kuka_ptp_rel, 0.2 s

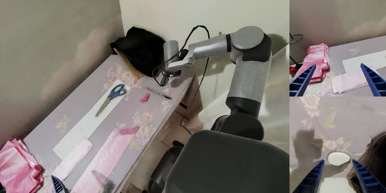R joints -92 -97 103 -108 101 -70 30, 332 -493 23, 5 -34 -94, 99 11 1, 66. L joints -3 19 38 -136 -122 -70 -67, 436 316 174, 93 -26 -25, -27 -96 -3, 102. Camera 192 5 757, 22 -33 -92, -82 -57 1

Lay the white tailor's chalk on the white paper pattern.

R: PTP_REL {A1 0.41, A2 0.37, A3 0.23, A4 0.18, A5 0.31, A6 0.57, A7 0.26}
R: GRIP(65.9)
